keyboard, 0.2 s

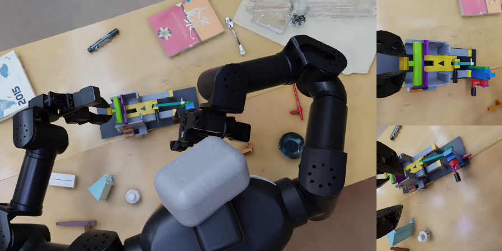R -41 1143 167, -38 92 4, -12 -1 -99, 54. L -255 1268 251, 50 86 10, 20 0 -98, 24. Camera 1403, 0 99 16, 100 0 0

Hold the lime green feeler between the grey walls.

L> d1 f4 x24
